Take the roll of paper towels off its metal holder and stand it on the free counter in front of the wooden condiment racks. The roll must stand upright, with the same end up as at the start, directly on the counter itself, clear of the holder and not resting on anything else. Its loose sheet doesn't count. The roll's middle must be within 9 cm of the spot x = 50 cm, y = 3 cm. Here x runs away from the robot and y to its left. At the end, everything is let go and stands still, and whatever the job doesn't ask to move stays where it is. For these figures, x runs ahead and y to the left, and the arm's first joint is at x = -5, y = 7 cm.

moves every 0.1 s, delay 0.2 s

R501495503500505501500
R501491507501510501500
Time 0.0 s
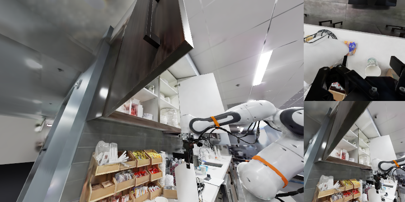C476 R566538435504598518443517419088e664470356

R502484513501517502500
R503477519502522503500
R505474525502525503490
R506474528502527502490
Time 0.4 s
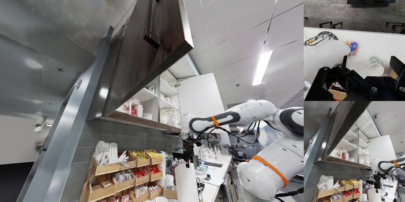C476 R567536437503598519433516427088e662470355

R506475530501527501484
R506477531501527501493
R507478534500528500486
R507479536500528500492
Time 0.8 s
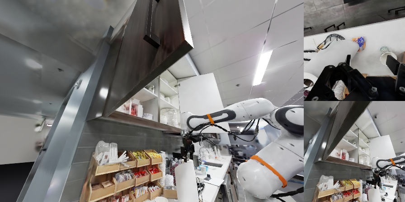C476 R568530446503598520416514447070e657468353

R508481539500528500486
R508482542501527500493
R508484544501527500488
R508485546501527500494
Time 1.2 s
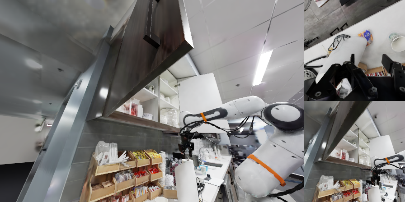C476 R570525456505598520405511471055e649464355

R507487548501527501489
R507489551502527501495
R507491553502527501494
R506493555502527502500
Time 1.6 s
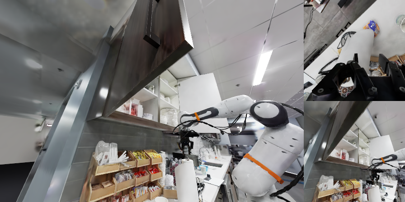C476 R574522468508598519400509498044e640460360

R505495556502527502500
R505497557502527502500
R503497543502520501500
R503499544502519501500
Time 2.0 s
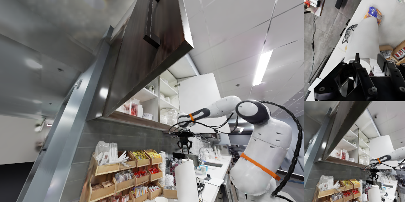C476 R576522482510598518403506524042e633456367

R503500544503520501500
R503499537503517501500
R503500536502516501500
R503501534502515501500
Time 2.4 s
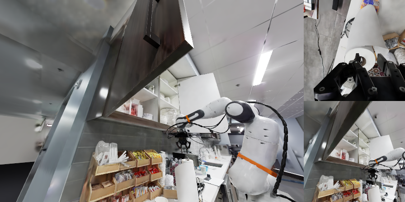C476 R578523493512598517409503542042e628454376

R503500532502514501500
R503500530502512500500
R501499523502509500500
R501499520502507500500
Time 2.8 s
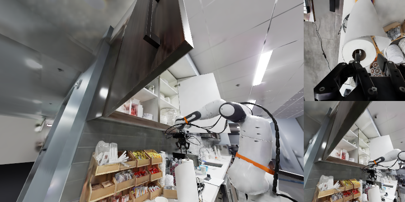C476 R579524500512598516416501554042e625453382

R501498517502507500500
R501498517502506500500
R502498517501506500500
R502499517501506500500
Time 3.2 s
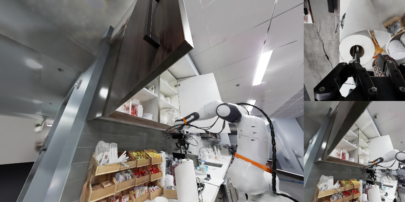C476 R580525504512598516420501559042e624453385

R502499517501506500500
R501499515502505500500
R501497512502504499500
R501497509
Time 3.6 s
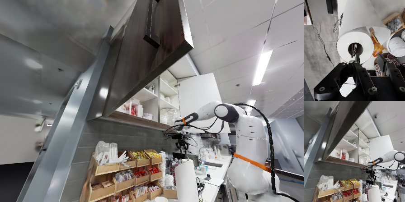C476 R580526507513598515422500563042e623453388

R500496508
R500496507
R500496507
R500497506
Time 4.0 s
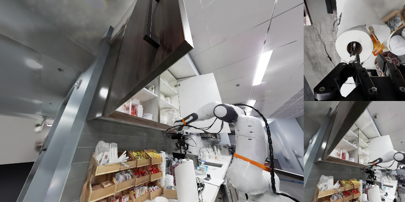C476 R580526508513598516424500564042e623453389

R501498504
R501499502
hold
hold
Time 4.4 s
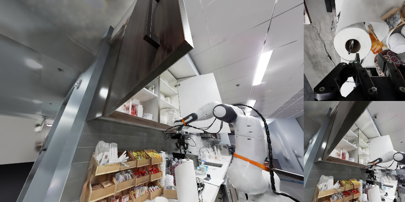C476 R580525509514598517424500565042e622453389

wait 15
R500512501
R500523503
R499524504
R499528505
R498527505
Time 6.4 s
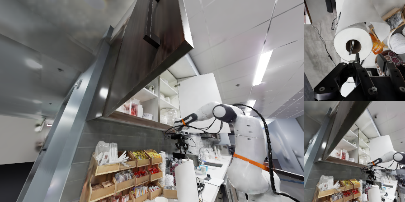C476 R581528509515598515424501565042e622453390

R498526505
R498519504
R498517504
R499516503
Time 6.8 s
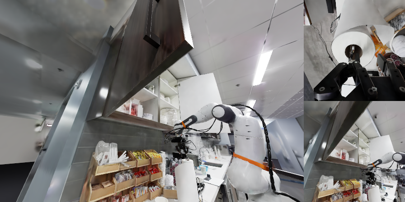C476 R580534509515598515424501565042e622453391

R499516502
R499517502
R499516502
R499517503
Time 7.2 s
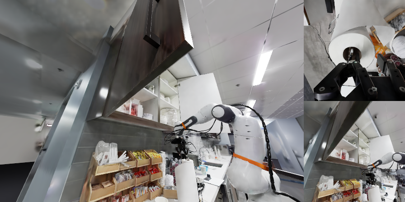C476 R580537509515598515424501565042e622453392

R499514503
R499511503
R499509503
R498507503501500501460
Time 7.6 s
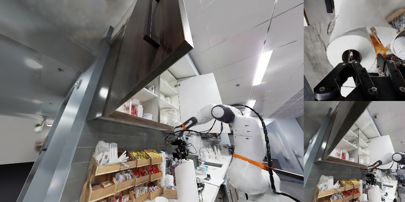C476 R580540509515598515424501565042e621453392

R499506503501500501460
R499504503501500501460
R500502502500500501470
R500502502500500501474
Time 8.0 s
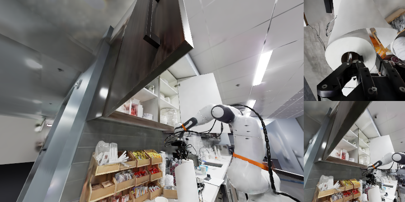C476 R580541510514598516424500565026e621453392

R500501502500500501474
R499501501500499501474
hold
R498501500
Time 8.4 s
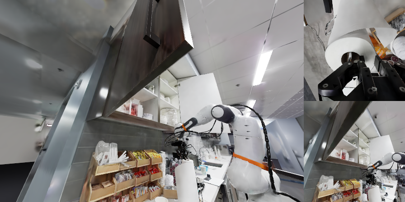C476 R581541510514598516424500565026e621453392

hold
hold
hold
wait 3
R499493499
